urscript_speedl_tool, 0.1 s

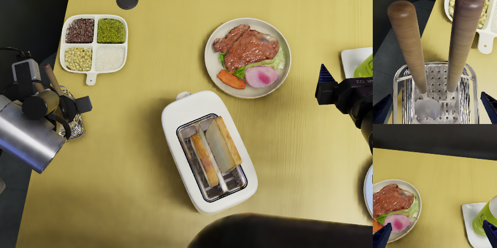R 298 650 278, -4 55 84, 100 -2 6, 103. L -284 817 250, -13 88 46, 96 0 28, 103. Camera 900, 0 97 25, 100 0 0

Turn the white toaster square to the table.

speedl(in_tool([0.000, 0.000, 0.000, 0.00, 0.00, 0.00]), a=5) # right
rq_move(0) # right
speedl(in_tool([-0.008, -0.001, -0.010, 0.00, 0.00, 0.00]), a=5) # left
rq_move(0) # left
